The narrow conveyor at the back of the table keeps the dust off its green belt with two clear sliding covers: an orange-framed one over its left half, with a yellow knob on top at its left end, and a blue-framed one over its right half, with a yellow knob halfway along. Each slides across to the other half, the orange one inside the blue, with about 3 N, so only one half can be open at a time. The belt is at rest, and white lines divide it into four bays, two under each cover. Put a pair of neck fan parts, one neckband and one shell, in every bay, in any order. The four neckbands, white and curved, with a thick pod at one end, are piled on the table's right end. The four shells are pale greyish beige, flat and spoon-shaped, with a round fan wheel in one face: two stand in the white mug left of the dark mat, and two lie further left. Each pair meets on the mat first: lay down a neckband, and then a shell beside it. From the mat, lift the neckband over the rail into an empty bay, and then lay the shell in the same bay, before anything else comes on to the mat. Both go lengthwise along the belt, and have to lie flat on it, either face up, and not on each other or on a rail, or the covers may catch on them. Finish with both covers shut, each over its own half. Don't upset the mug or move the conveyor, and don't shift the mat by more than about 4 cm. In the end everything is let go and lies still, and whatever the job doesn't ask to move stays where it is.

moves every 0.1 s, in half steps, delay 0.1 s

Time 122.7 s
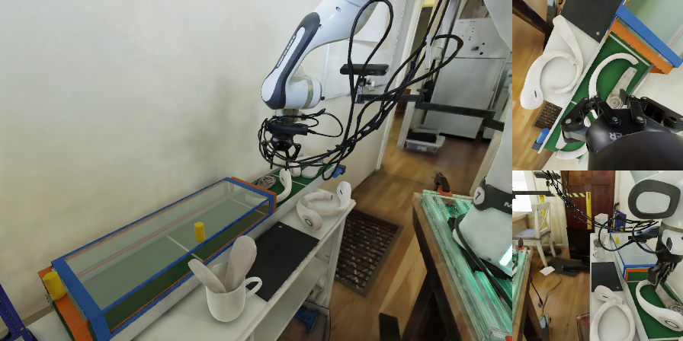C525 R516595454492599494401492509050e573453385

R405472386510442513500
R404474387511442511500
R402476389511442511500
R400476390513442513500
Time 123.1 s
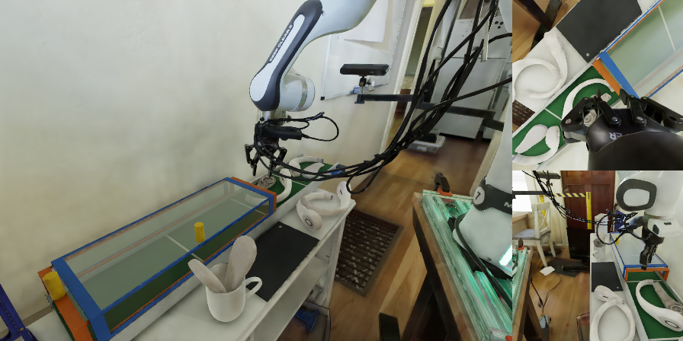C525 R500591433486599494403485479050e573450379

R399478391513440513500
R399478394514440515500
R397478395515440513500
R395478396517442515500
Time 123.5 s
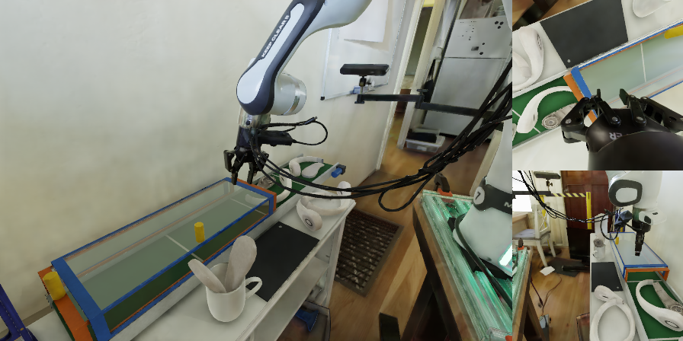C525 R484588413480598494416480450050e571448373

R391480394518442514500
R384480395518444514500
R378480397518444514500
R371484397518446514500
